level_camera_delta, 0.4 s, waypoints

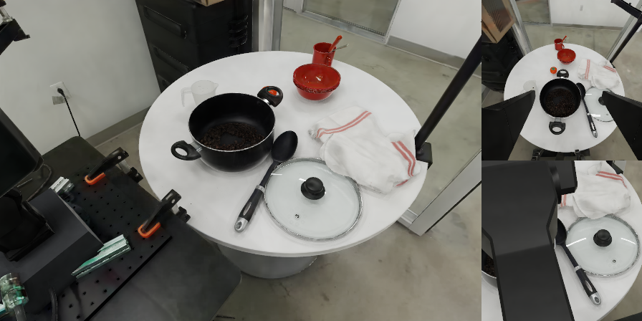R -132 120 450, 51 65 57, 74 0 -67, 86. Camera 599, -3 76 64, 100 4 0

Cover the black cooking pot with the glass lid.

R532517512495505504500
